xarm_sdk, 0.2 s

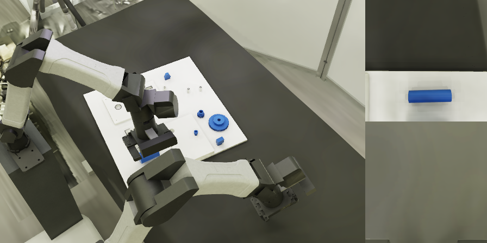R 404 -368 27, 41 -12 -90, -27 -96 1, 13. L 277 -28 44, -6 -35 -93, -98 22 -2, 73. Camera -62 -598 1098, 37 45 -81, 78 -63 0
right.set_servo_cartesian([403.9, -367.9, 26.6, 179.6, -25.4, -15.7])
right.set_gripper_position(153)
left.set_servo_cartesian([276.9, -28.2, 43.7, -178.7, -20.8, -103.1])
left.set_gripper_position(843)

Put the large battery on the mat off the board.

right.set_servo_cartesian([404.2, -368.0, 26.6, 179.6, -25.4, -15.7])
right.set_gripper_position(0)
left.set_servo_cartesian([273.3, -25.8, 30.9, -179.6, -20.2, -101.8])
